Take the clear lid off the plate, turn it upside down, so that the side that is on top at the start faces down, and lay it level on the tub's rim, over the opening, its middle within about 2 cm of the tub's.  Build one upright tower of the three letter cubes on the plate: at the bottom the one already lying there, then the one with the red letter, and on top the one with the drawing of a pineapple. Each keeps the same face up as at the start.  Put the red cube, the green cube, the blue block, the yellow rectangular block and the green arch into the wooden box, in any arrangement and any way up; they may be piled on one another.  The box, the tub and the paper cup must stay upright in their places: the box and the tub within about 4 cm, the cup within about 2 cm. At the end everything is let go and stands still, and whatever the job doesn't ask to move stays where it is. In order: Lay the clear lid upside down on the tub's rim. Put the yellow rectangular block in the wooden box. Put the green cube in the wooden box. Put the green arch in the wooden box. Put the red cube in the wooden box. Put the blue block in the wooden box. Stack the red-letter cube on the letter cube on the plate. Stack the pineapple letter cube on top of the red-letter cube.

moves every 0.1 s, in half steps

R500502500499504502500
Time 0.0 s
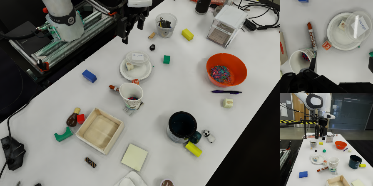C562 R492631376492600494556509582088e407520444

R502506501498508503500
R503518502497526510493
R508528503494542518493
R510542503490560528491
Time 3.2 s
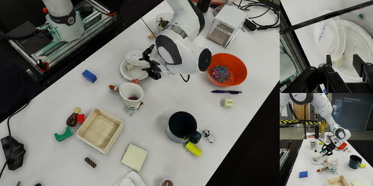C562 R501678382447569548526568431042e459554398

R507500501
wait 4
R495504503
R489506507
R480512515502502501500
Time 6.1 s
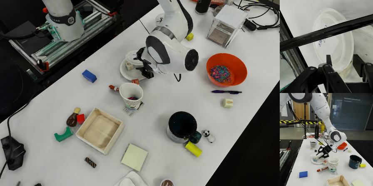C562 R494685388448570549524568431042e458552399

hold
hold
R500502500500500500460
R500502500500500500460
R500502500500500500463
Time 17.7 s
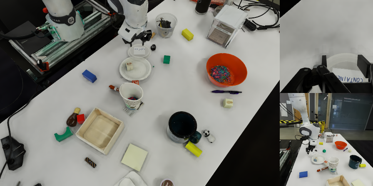C562 R494690420498597526599498515056e440528424

R499518492503500505500
R498518493
R495516496
R495516496
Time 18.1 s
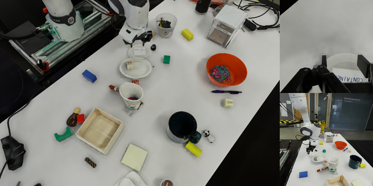C562 R495690420497596526599499515056e440529423

R495516496
R495516496
R496514499
R496510499
R496506499
R497502500
R497500500
R497498500
R497496500
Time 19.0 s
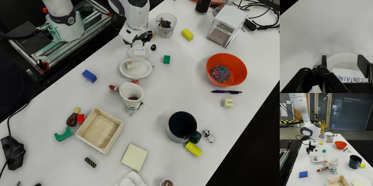C562 R495690420497596527599499515056e440529423

R497494500
R497492500
R497492500
R497490500
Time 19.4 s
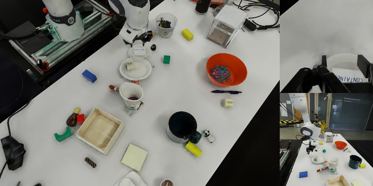C562 R495690420497596527599499515056e440529423

R497488500
R497486500
R497484500
R497480500
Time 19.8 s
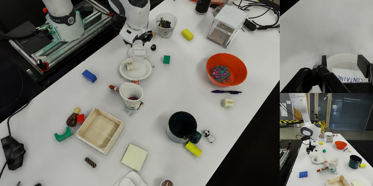C562 R495690420497596527599499515056e440528423

R496476499
R497476500
R497478500
R495482509
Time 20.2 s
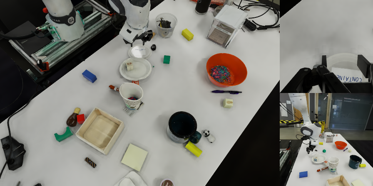C562 R495689420497596528599499515056e439528424

R494484518
R491488531
R489488543
R488490544
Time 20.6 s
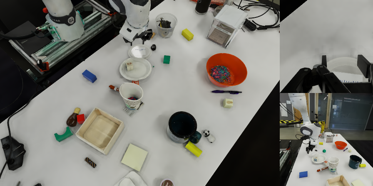C562 R494689422495596528599500516056e439528424

R490490541
R494488531
R497486520497504498500
R497486513497506498500
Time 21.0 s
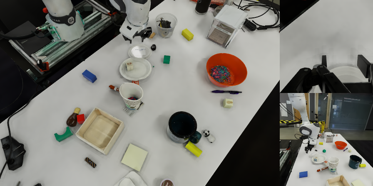C562 R493689426494596529599501517056e440528425

R497486510497506498500
R497486510497504498500
R497486510497504498500
R498488509
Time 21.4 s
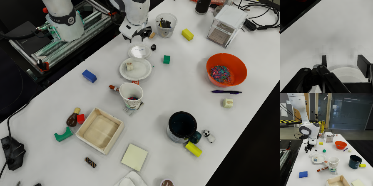C562 R493688427495596529599501515056e439527426

R498490506
R499496502
hold
hold
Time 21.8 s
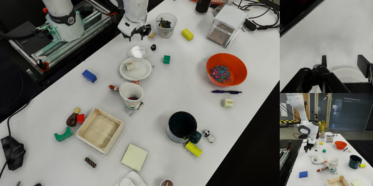C562 R493687427496596528599500515056e437526428

R503504500
R503504500
R503504500
R503504500
R503504500
R503504500
R503504500
R503504500
R503504500
R503504500
R503502500
R504502501
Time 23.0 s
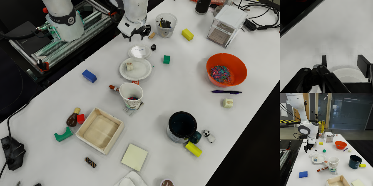C562 R493687427496596528599500514056e437526428

R504500498
R503500500
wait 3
R498486499
R498474499
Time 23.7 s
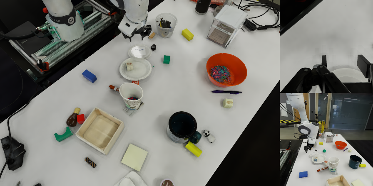C562 R494687427496596528599500514056e437526428

R498448499
R497424498499500502500
R503426480491508511512
R507436459482516519512
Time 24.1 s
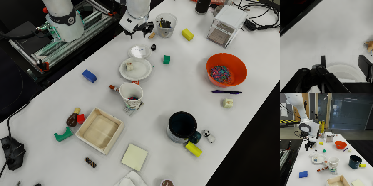C562 R496681426496596526599501512063e433525430

R516462431474528530521
R522484411469538539512
R527498404469540542518
R531510407470540540509
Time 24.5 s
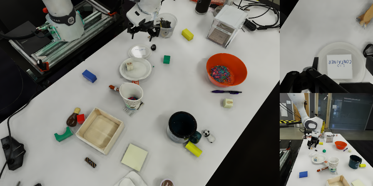C562 R500677415484598512598517492084e434525429

R524518427478532534508
R517524447484522526500
R506532469491512518500
R498536483494506513500
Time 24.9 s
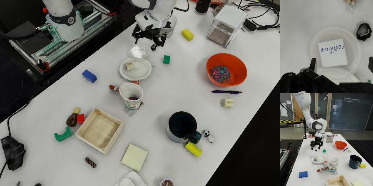C562 R504681408476597508594526479088e442529423

R493540489496502512500
R492544491497498508500
R495540491496498505500
R496538489
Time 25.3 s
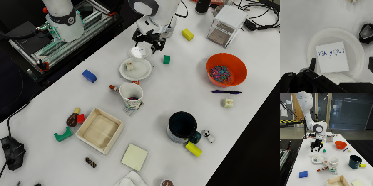C562 R503687408473596509593528478088e446533420

R499526489
R499518489
R500512487
R499510489496496502500
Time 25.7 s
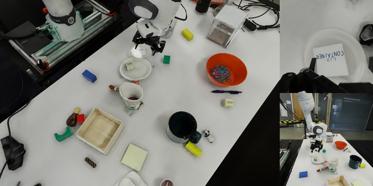C562 R503690408473596509593529478088e449534418

R497508488496496502500
R497508488496498502500
R497506488
R499504489496498502500
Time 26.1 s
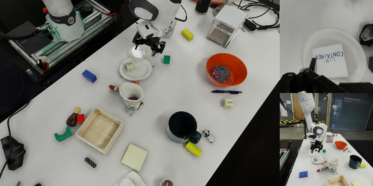C562 R503691408472596509593529478088e450535418

R499502489496496502500
R497500490494496501500
R496500489494496501500
R496500489496496502500
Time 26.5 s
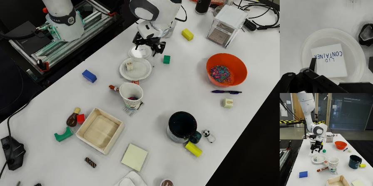C562 R503691408472596508593529478088e450535418

R496500492
R497498495
R498498496
hold
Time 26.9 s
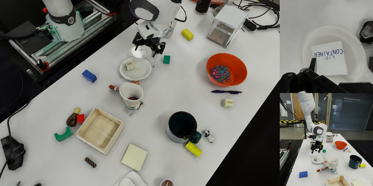C562 R503691407472596507593529479088e450535418

hold
hold
R497500500
R497504500
R497506500
R497508500
R499508502
R499506502
R500500500
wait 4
R500498500
R499496502
R497496500
R490496503
R485496503
R481496505
R475496506
R471496508
R467496509
R461496510
R458496510
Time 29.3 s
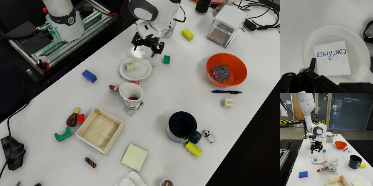C562 R501692407471595507593530479088e450535418

R500500500
R500500500
hold
hold
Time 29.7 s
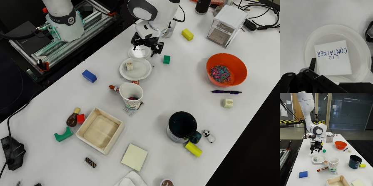C562 R501691407471595507593530479088e449535418

hold
R500498500
R500496500
R499494502
R499492502
R493492502
R488492506
R485492506
R479494507
R475492509
R473492509
R467492509
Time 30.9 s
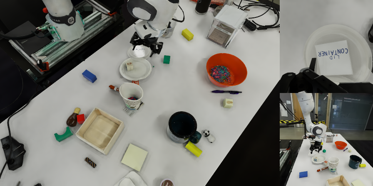C562 R500691407470595507593530479088e449534419

R466492511
R467492509
R467492509
R467494509
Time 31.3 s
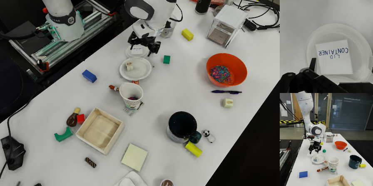C562 R497691408470595506593531479088e448534419

R468494508
R467494509
R465494508
R465494508
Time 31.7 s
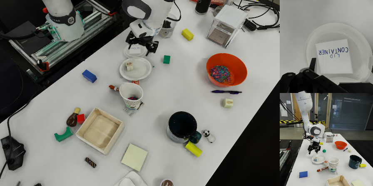C562 R494691409470595506593531479088e447533420

R465494508
R465494508
R471494508
R475494506
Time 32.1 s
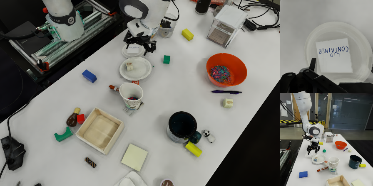C562 R492691410470595506593531479088e446532421

R478494505
R482494504
R485494503
R485494503
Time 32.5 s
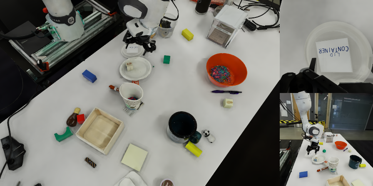C562 R491691410470595506593531479088e445532421

R485494503
R488494503
R492494501
R499494502
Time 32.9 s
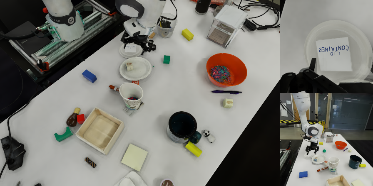C562 R489691410471595506593530478088e444531421

R504494501
R506496502
R506498502
R503500502
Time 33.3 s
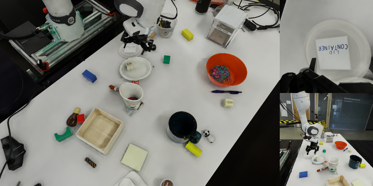C562 R489690410472596507593529479088e443530422

hold
hold
hold
hold
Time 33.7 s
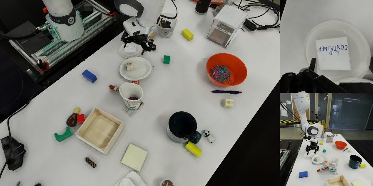C562 R489690410472596507593529479088e443530422

hold
R503502502499494502500
R503502505500488503500
R505500509499476504500
R506500512499466507500
R504500511498464509500
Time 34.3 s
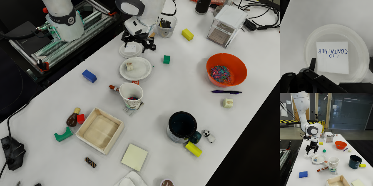C562 R490690412471596505595529489088e443530422

R498500506495470509500
R494500501495478509500
R488500496495486509500
R482500494497490508500
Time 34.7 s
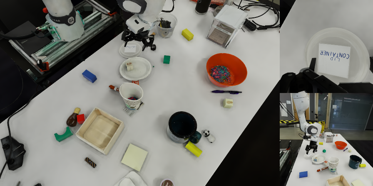C562 R490690414469595503595531497088e444530423

R481500492495492506500
R475500493495494506500
R473500492495494506500
R475498490495494506500
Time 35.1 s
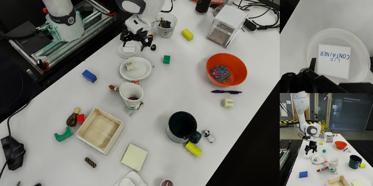C562 R488691414468595503595532498088e444530423

R473496489493494505500
R472496488495496503500
R473494486495496503500
R473494486495496503500
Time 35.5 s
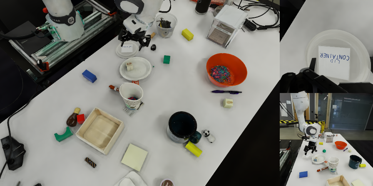C562 R485691415467594503594533499088e443530423

R474494484493496502500
R474494484494496501500
R472494483494496501500
R474496482494496501500
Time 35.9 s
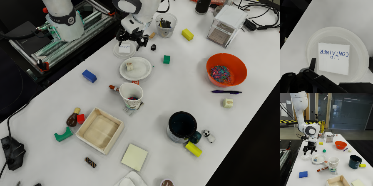C562 R482691415466594503594534499088e442529424

R478496483494496501500
R478496483494496501500
R477496484496496499500
R477498484496496499500
